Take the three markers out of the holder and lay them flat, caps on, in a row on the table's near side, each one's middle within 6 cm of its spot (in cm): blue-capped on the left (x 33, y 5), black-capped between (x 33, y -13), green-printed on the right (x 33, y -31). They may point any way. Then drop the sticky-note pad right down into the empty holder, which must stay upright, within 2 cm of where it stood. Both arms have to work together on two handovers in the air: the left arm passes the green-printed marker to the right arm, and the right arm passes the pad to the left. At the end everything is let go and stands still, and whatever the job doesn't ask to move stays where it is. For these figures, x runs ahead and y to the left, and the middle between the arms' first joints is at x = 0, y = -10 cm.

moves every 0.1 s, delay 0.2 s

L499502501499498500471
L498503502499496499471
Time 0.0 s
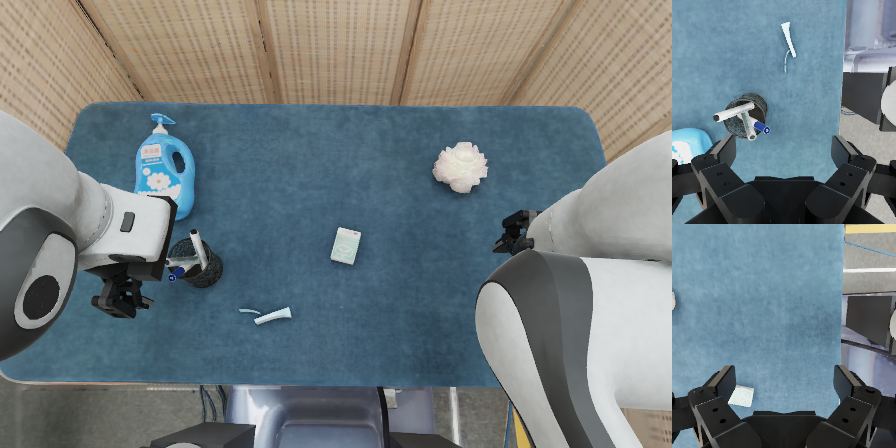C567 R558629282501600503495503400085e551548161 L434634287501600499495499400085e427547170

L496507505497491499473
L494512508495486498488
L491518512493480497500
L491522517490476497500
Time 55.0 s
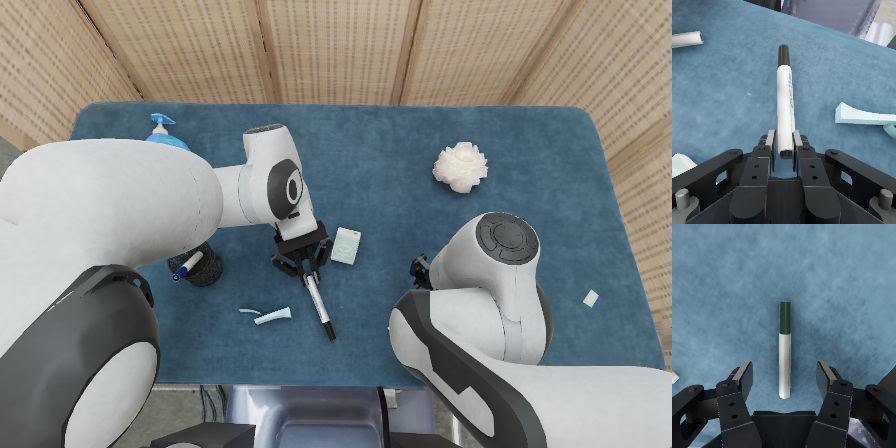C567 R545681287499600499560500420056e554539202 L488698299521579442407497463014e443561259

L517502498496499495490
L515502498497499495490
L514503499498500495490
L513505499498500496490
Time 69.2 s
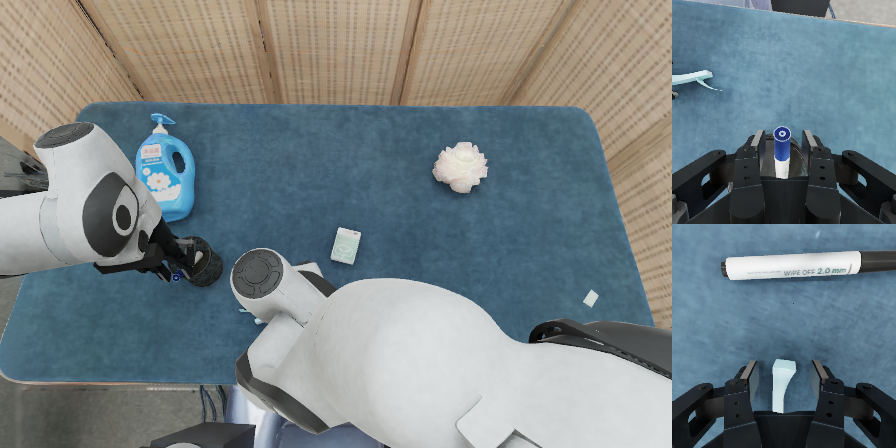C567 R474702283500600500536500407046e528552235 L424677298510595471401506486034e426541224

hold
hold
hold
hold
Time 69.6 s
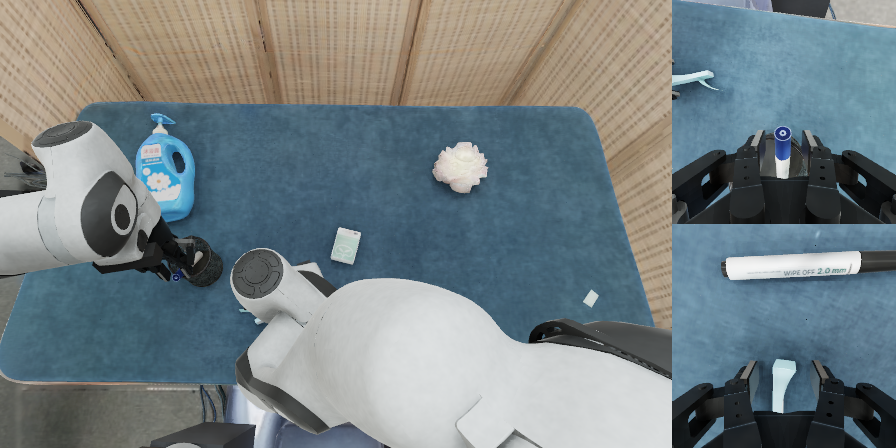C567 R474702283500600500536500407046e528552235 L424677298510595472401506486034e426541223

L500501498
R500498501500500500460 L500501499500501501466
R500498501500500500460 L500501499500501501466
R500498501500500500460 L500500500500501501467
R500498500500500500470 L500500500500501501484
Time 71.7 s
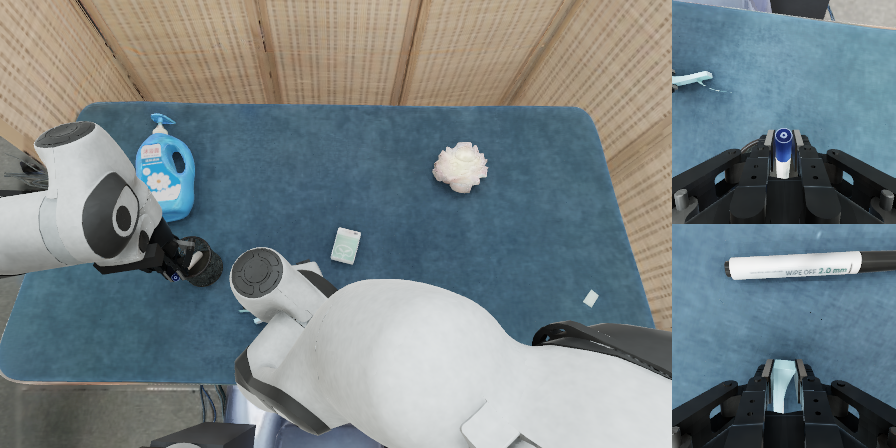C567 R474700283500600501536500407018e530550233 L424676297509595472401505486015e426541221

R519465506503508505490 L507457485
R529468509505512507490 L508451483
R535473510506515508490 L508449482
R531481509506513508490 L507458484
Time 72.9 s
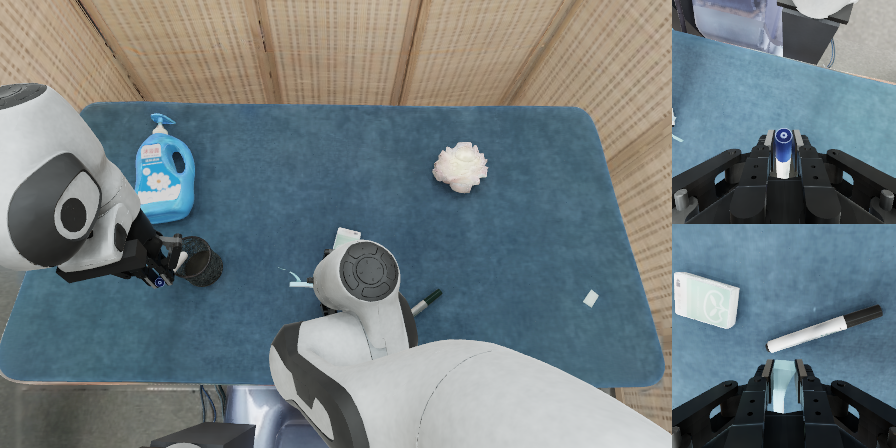C567 R496684294481597518496517402018e541542216 L430649288507596472403500475015e427540196

R526485514506512510490 L509496504497487507490
R529484517506513511490 L510495505497486508490
R530482520505516513490 L510495506497484509490
R522485517504513511490 L508495506497487508490
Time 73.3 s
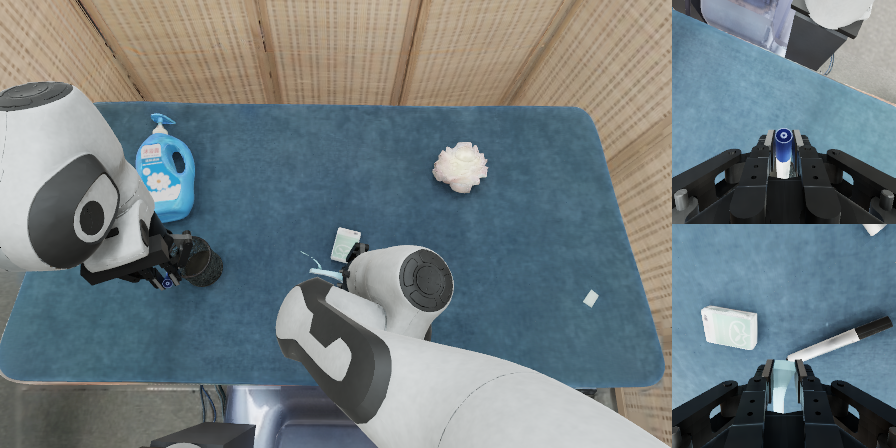C567 R506680297474593525481521404018e543541212 L433649288503596471408491461015e429540196

R523483519504513513490 L509496507497486509490
R524482520503514515490 L510497508497484509490
R519485517503511514490 L508498508497486508490
R525483520503512515490 L509498508496485508490
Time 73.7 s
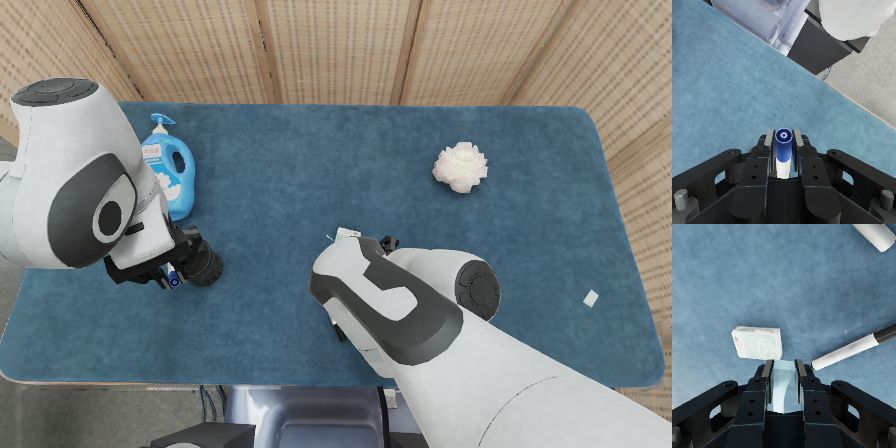C567 R515676301469589533465522409018e546540210 L436647288498596471417483447015e430540196

R529481522503514517490 L509499509496484509490
R524484519503512514490 L507500509496487507490
R528482521503513516490 L509501511496486508490
R530481522503514518490 L510502511496483509490
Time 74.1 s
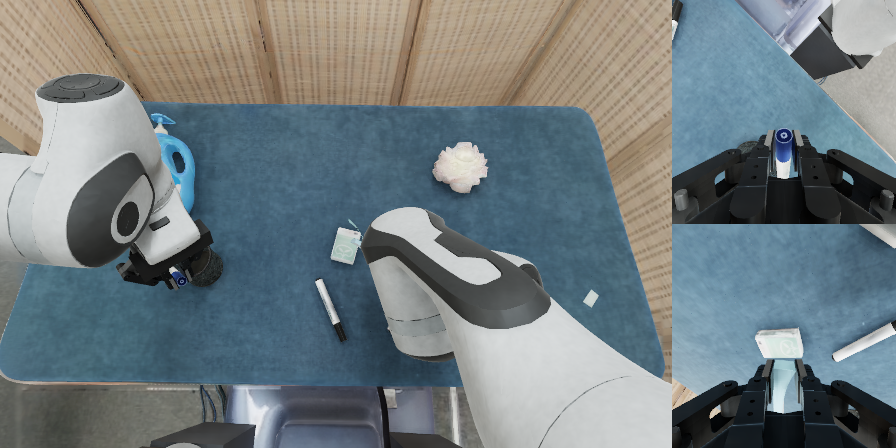C567 R524672306462584539451517414018e549540208 L438646288494595471429475434015e431540196

R524484519503511515490 L508502511496486508490
R529483521503512516490 L510503512496485509490
R531482522503513517490 L511504512497483510490
R530482522502513518490 L513509513497480512490
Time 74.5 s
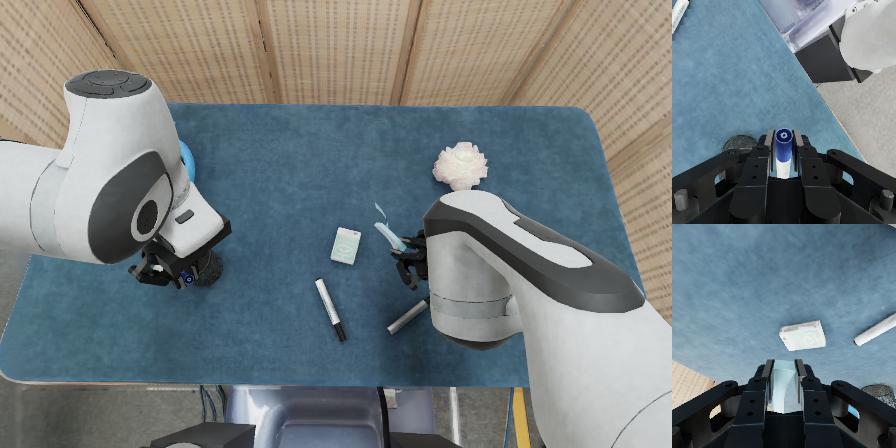C567 R532669310455577545440511421018e552539206 L441646288490595470442470424015e432539197

R530483521502512517490 L515514513497479512490
R520487516501509512490 L516523513497478513490
R510492511500506508490 L516530513498478513490
R502495508500504505490 L516537514498478513490
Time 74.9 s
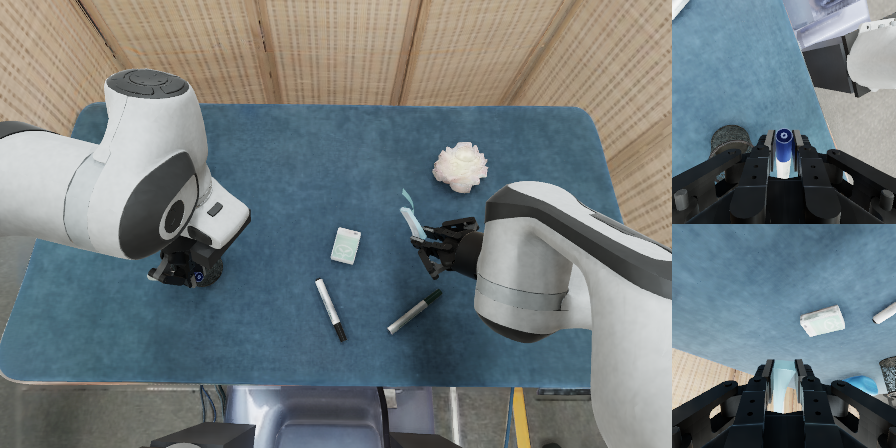C567 R541664314449569551431503428018e555539205 L444647289483594469465465413015e433539201

R498497506500502503490 L516541515499478512490
R499497506500502503490 L517543516500478512490
R499497506500502502490 L517544516501479512490
R500498506500502502490 L518544516501479512490
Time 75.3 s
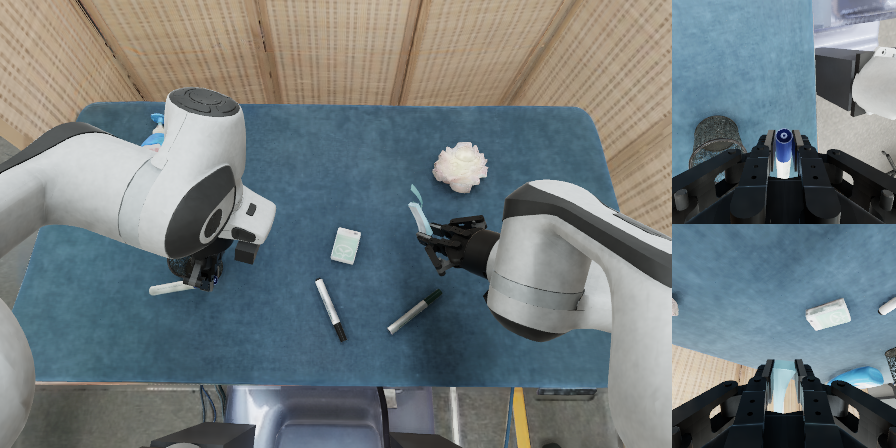C567 R542664315448568552430501429018e555539205 L448657289476591466496464407015e435540211

R500499504 L520544516502479512490
R499501503 L521544516502479512490
R499502501 L522544515503479512490
R498503500 L522545514503479512490
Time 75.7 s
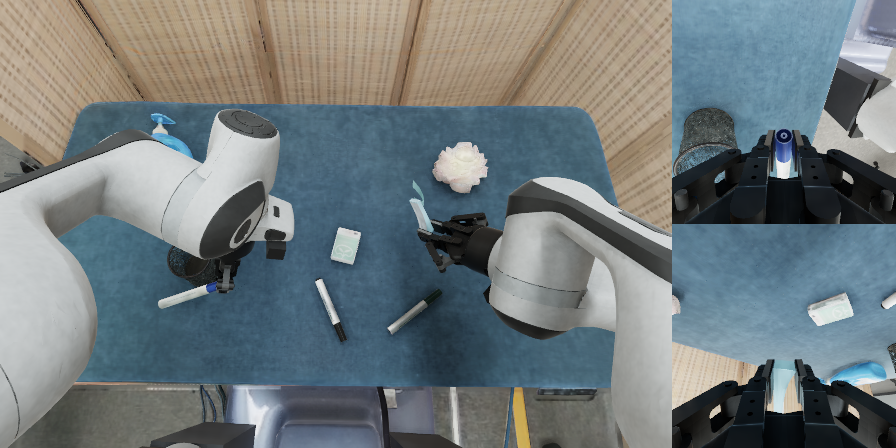C567 R542663316448567553429500430018e555539205 L451666291470589465518469407015e435541221

R499503500 L523546513503479512490
R500503500 L523546513503479513490
R501503500 L523547513503479513490
R501503500 L523547513504480513490
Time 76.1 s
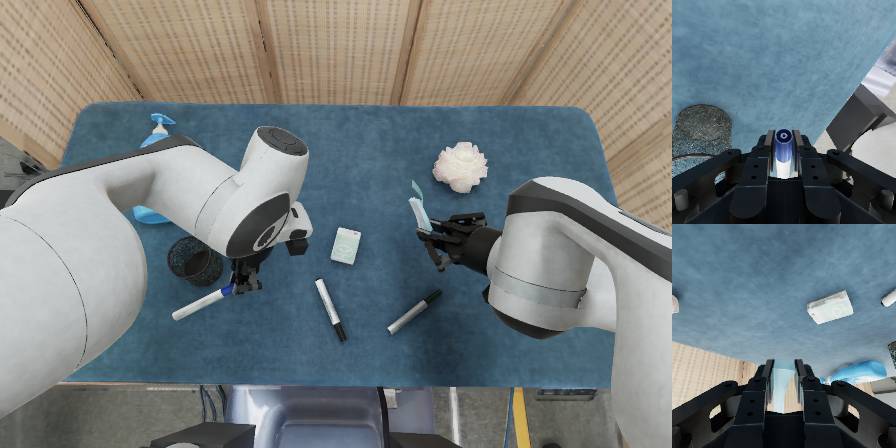C567 R541663316447566553429500430018e555539205 L455677292464586463545482413015e437545234

R501503500 L522548513504480512490
R501503500 L517538512502486508490
R501503500 L514536511502488506490
R501503500 L511534511501490505490
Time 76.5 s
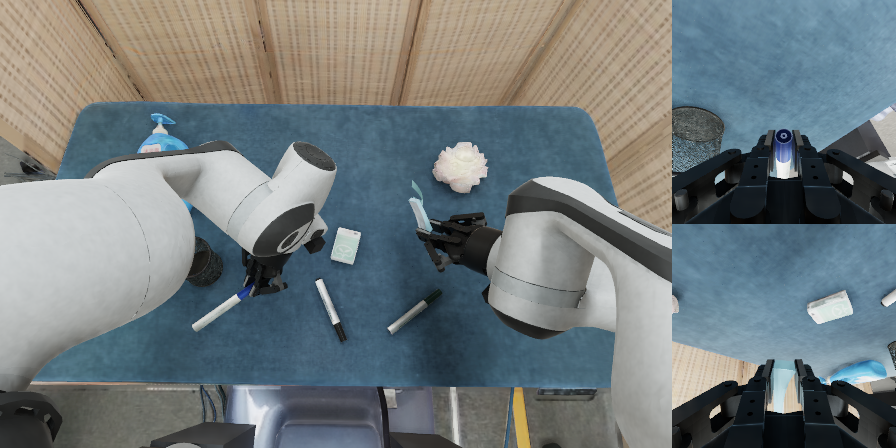C567 R542663316447566553429500430018e555539206 L460687293459583462562494421015e439550244

R501503501 L510531510501491505490
R501502501 L509530509500493503490
L509529508500495502490
L507527508499497500490
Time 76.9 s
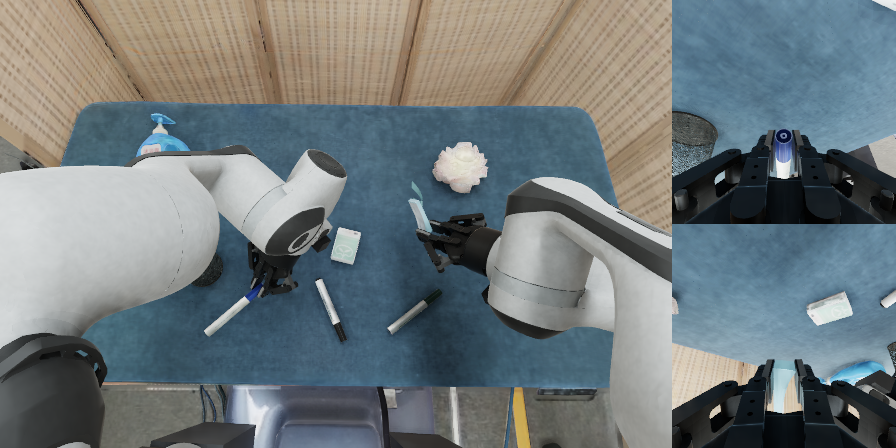C567 R542663316447567553429499430018e555539206 L461692294458582461568500426015e441553249

R501499502 L506525507499497500490
L505522507
L505521507
L505522507
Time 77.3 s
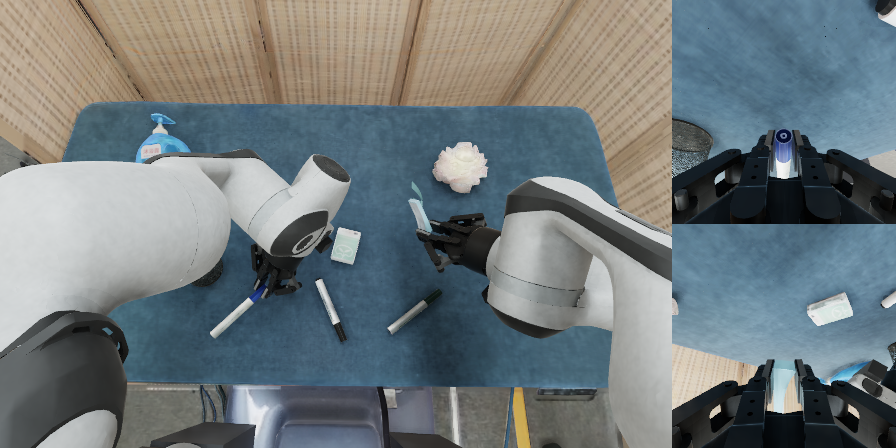C567 R542663316448567553429500430018e555539206 L462695294457581461570502428015e442555252

L506523507
L505521506
L505519506
L505517506
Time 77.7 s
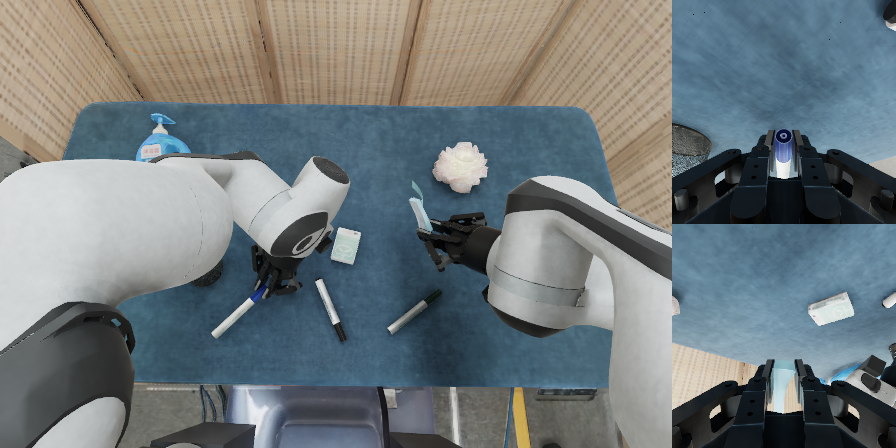C567 R542663316448567553429500430018e555539206 L462697294457581461570502428015e442556253

L505515506
L505515506
L505515506
L504514505
